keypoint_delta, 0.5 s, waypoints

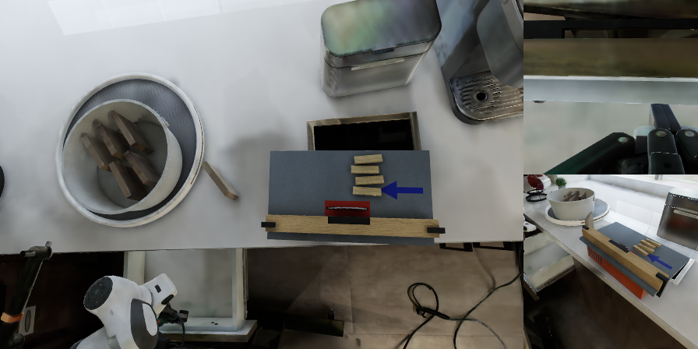R -393 961 -236, 15 92 -36, -99 14 -3, 1. Camera 881, -16 97 18, 99 16 0

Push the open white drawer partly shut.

R497502501495500497504499498
